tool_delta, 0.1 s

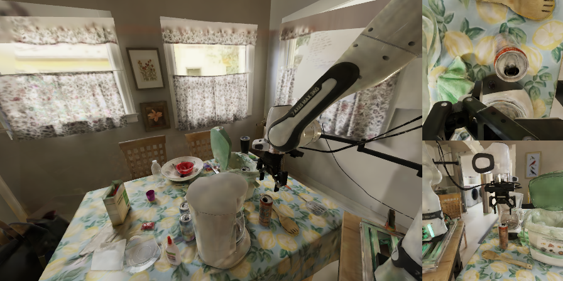R 226 436 533, -8 100 -3, 41 0 -91, 84. Camera 662, -2 36 93, 100 7 0

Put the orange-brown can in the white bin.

R498502542499498501499
